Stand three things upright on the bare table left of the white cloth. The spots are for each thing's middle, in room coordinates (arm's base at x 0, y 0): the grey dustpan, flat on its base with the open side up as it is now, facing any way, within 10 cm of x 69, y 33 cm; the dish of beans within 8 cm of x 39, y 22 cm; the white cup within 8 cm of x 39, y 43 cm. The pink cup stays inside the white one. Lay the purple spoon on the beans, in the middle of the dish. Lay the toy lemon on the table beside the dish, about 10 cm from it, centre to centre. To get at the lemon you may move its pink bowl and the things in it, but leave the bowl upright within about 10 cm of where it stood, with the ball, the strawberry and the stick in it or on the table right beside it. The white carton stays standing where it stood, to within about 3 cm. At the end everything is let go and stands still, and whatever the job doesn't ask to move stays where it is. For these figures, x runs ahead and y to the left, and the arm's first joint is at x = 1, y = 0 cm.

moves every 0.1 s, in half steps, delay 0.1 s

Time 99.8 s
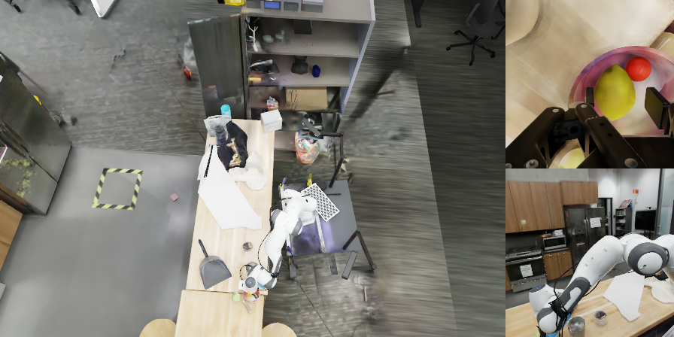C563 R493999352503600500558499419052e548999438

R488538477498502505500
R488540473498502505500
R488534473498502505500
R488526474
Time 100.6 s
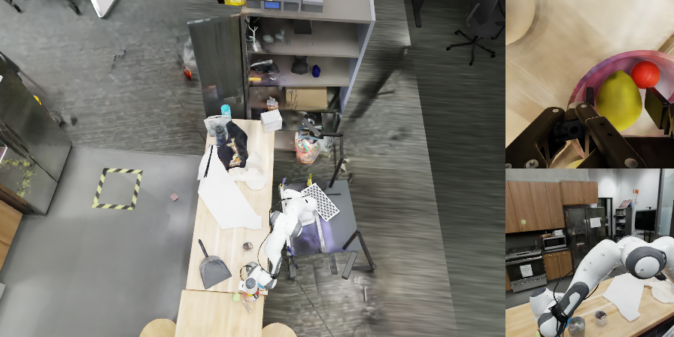C563 R493999352502600501558499419048e547999436

R490512481498502505460
R491512487499502503460
R494510492499502503461
R493510495501502502461
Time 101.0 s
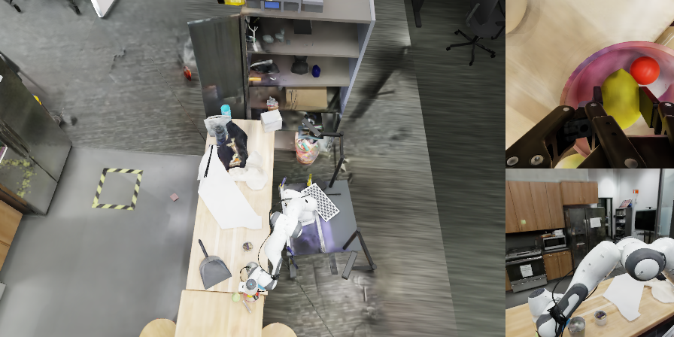C563 R492999350501600500558500419039e547999435

R495510496501502502461
R496510497
R497510499
R498510501
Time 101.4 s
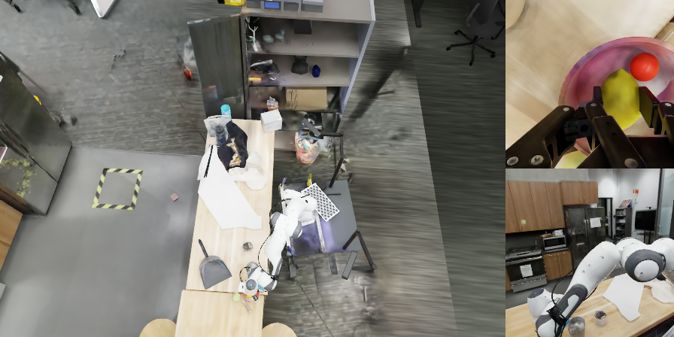C563 R492999349500600500558500418039e548999435

R498510501
R498510501
R498488501
R501468502
R501438502
R504408503
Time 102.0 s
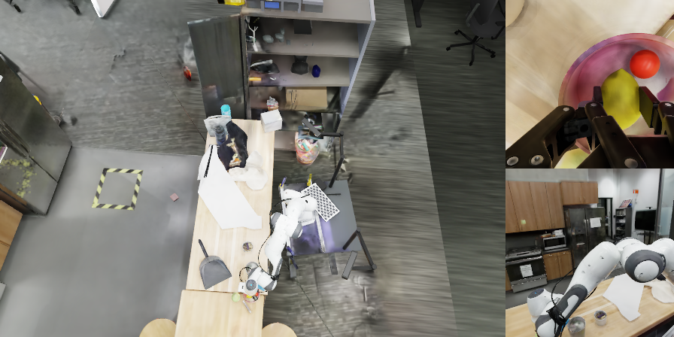C563 R491999348499600500557500418039e548999435

R500382513
R497364524501502497490
R470366557503508496490
R444374589503514496490
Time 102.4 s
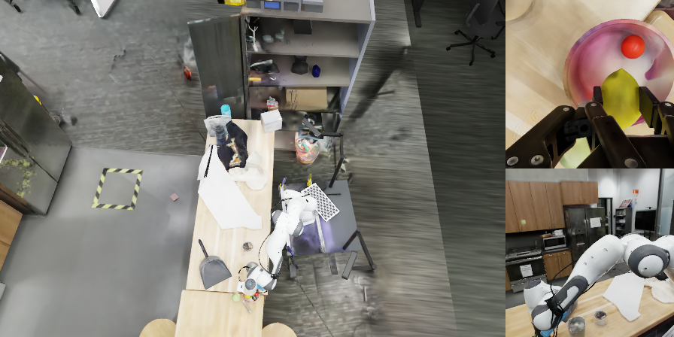C563 R488999348499600499556500417039e549999439

R421388620503520496490
R411398639503522496490
R419418657502522495490
R432434668502522495490
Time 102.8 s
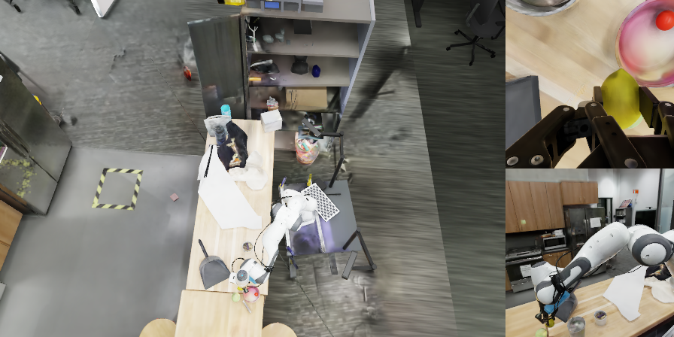C563 R472999363498600500545501411039e548999447

R453466679502520495490
R473490687502518495490
R495516689499516494490
R506532688498514496490
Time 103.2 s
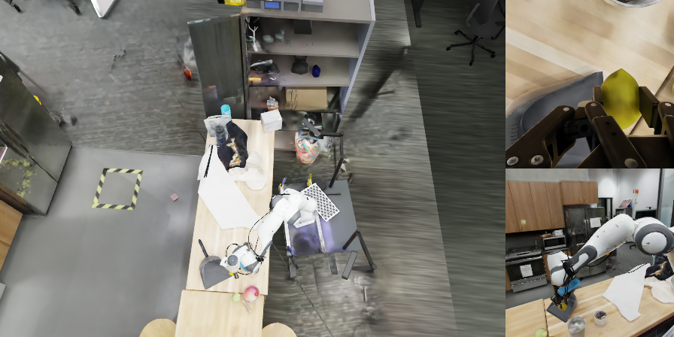C563 R460999388499600502532502405039e546999456

R515542687496514497490
R518544686496514497490
R520552669495512498490
R521560652495510498490
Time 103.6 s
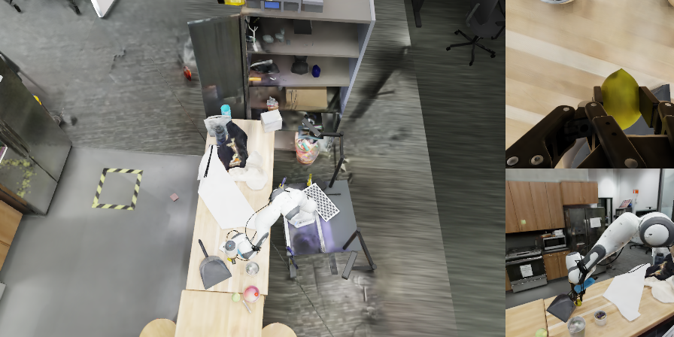C563 R457999414499600503522503402038e545999463

R525576602495504498490
R528592560494500497490
R527582522492498498490
R522574499494496497490
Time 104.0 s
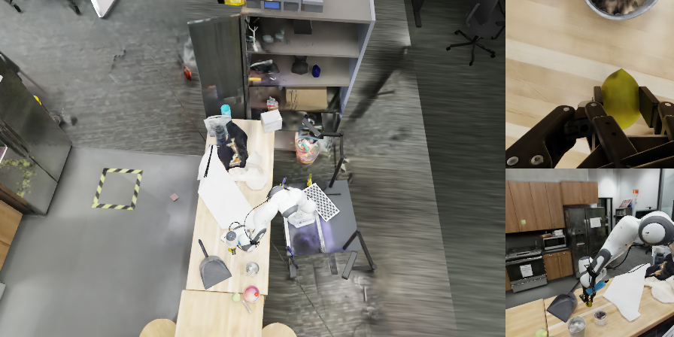C563 R458999428499600503518503402038e542999465

R517556493494496497490
R512540493494496497490
R509530495494496497490
R505526497492496498490
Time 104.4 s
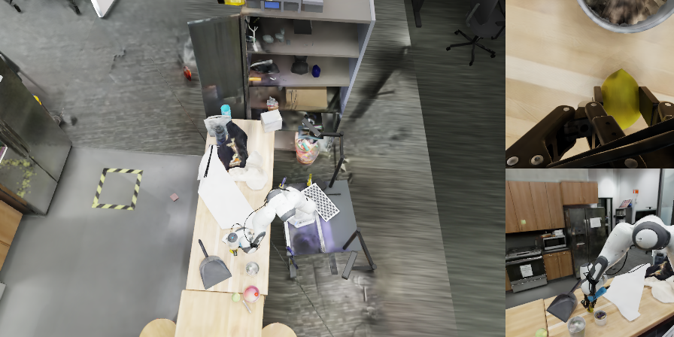C563 R460999428499600503519503402038e539999461

R504516495492496498490
R504508495494498497490
R507506496495498498490
R507506496495498498490
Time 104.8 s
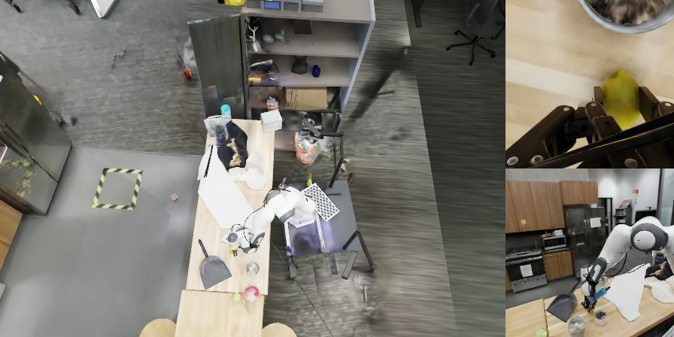C563 R459999428499600502519502402038e538999461

R507504496495498498520
R507502496495498498520
R508502498496498497520
R508500498496498497512
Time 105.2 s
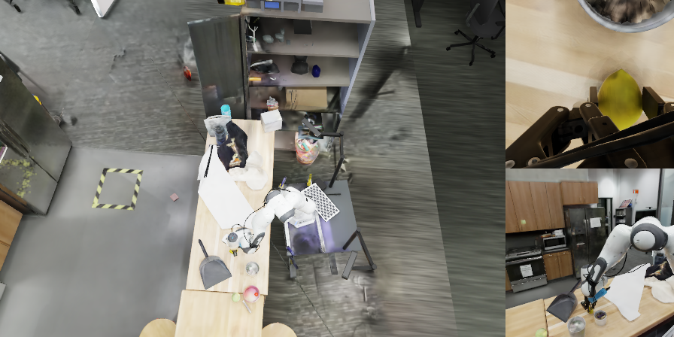C563 R459999428499600502519502402055e538999461

R507498496
R505496497
R505494497
R504494498
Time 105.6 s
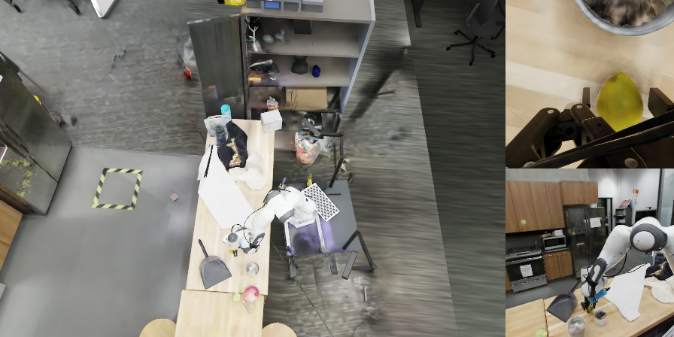C563 R460999428500600501519501402058e538999460

R504494498
R504492498
R504492498
R504492498
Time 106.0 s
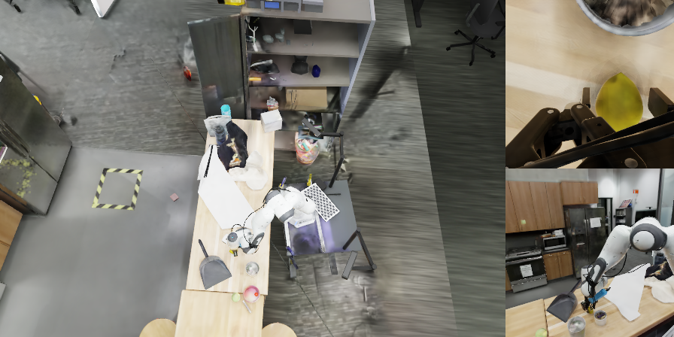C563 R460999428500600500520500402058e538999461

R504494500
R505496502
R505498504
R506500503
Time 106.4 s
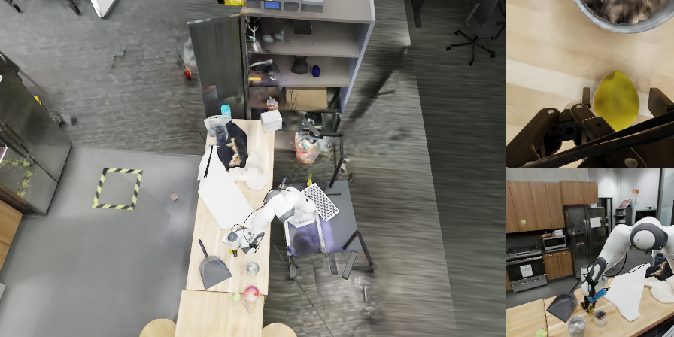C563 R460999427499600500520500402058e538999461

R506500503
R506500503
R504500503
hold
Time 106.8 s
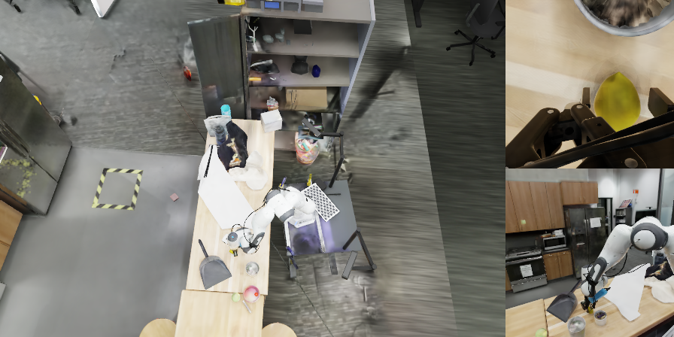C563 R460999428500600500520500402058e538999461

hold
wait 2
R500470500
R500440500
R505406497
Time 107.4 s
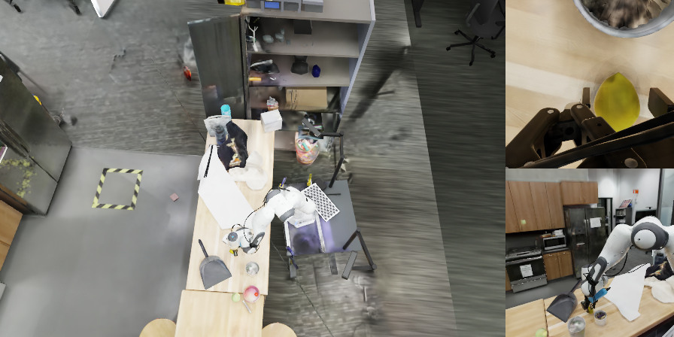C563 R460999427500600499519499402058e540999463

R508382498
R522364490
R535354486
R546352480
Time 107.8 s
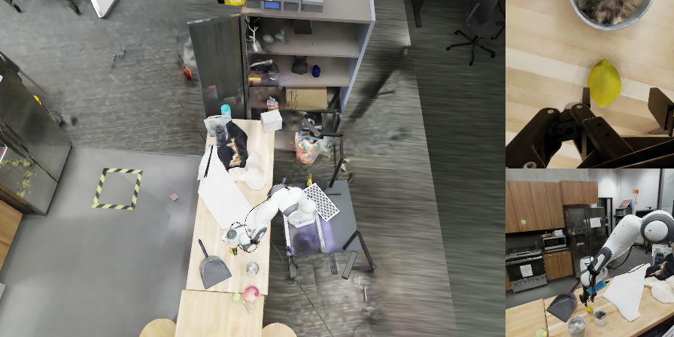C563 R461999425501600498521498402058e547999471

R551352477505502502500
R551356477505504502500
R548362479506504503500
R536384483506506503500
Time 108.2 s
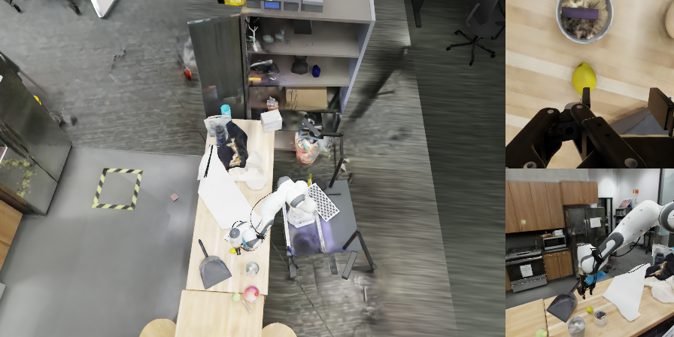C563 R469999419502600497522497403058e556999481

R526404486506506503500
R511442492506506503500
R499472498507504505500
R489492501509504504500
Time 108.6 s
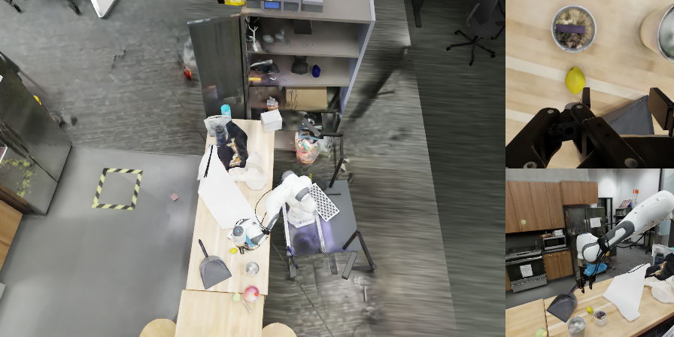C563 R474999417502600496522495403058e561999488

R488502502509506504500
R488504502509506504500
R487504500509506504500
R488502499507504505500
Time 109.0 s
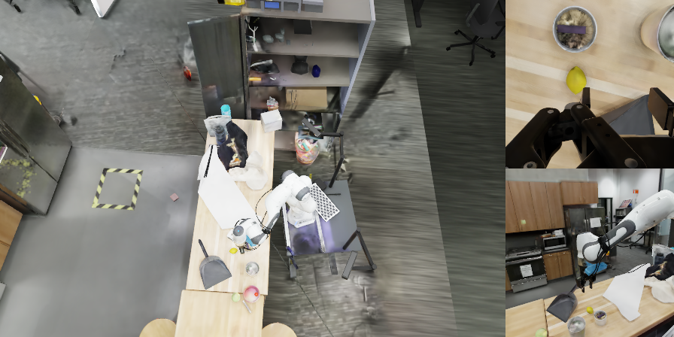C563 R474999418501600498521497402058e562999489

R489502497506502503500
R489502497
R492504498
R493502499
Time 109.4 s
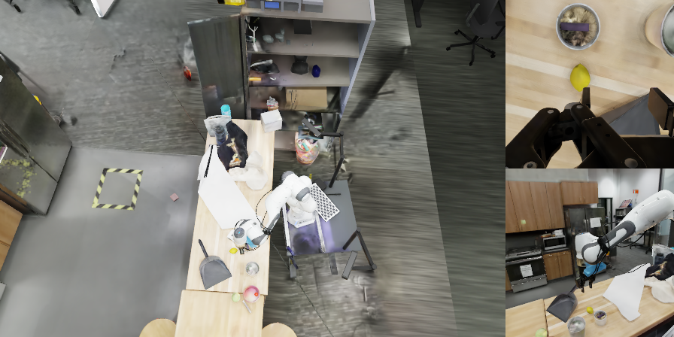C563 R473999417500600500520500402058e561999488

R496502502
hold
hold
hold
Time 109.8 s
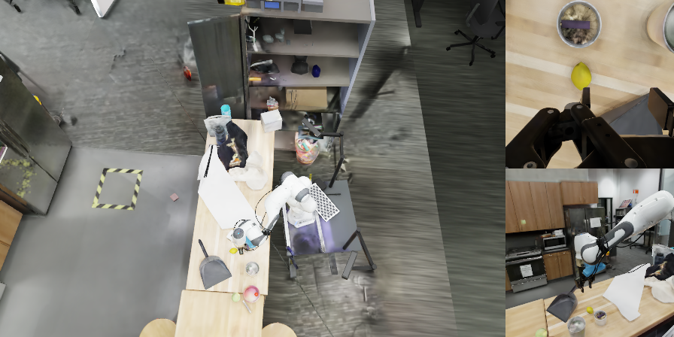C563 R472999418500600501520501402058e561999487

hold
hold
hold
hold
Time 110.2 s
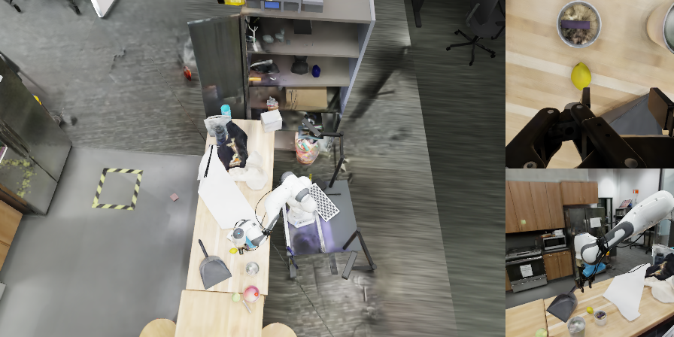C563 R472999417500600501520501402058e561999487

hold
hold
hold
hold
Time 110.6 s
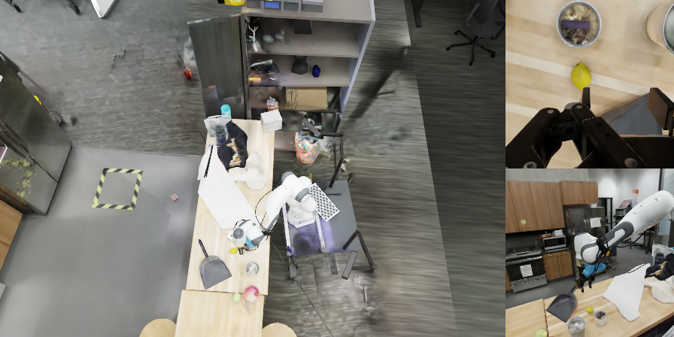C563 R472999417500600501520501402058e561999487

hold
hold
hold
hold
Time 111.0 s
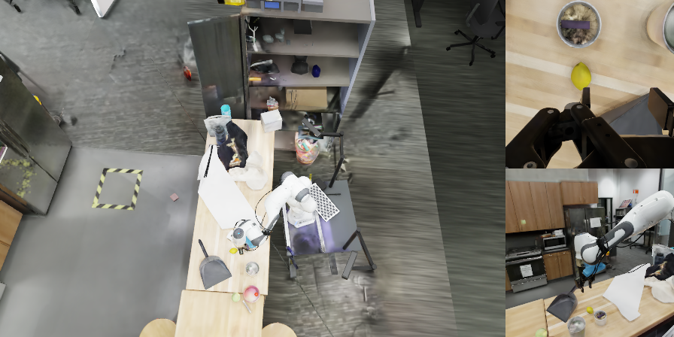C563 R472999417500600501520501402058e561999487

done
